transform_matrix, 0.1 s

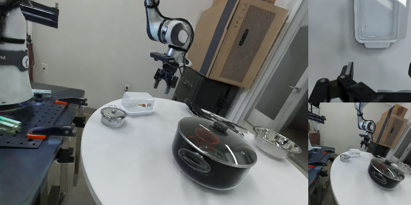R 542 218 110, -14 -8 -99, -38 92 -2, 81. Camera 274 -510 335, 31 88 -35, 94 -22 27
matrix: -0.914 -0.382 -0.140 0.542 -0.374 0.924 -0.078 0.218 0.159 -0.019 -0.987 0.110; gripper: 0.081

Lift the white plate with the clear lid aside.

matrix: -0.904 -0.406 -0.133 0.548 -0.402 0.914 -0.056 0.224 0.145 0.003 -0.989 0.102
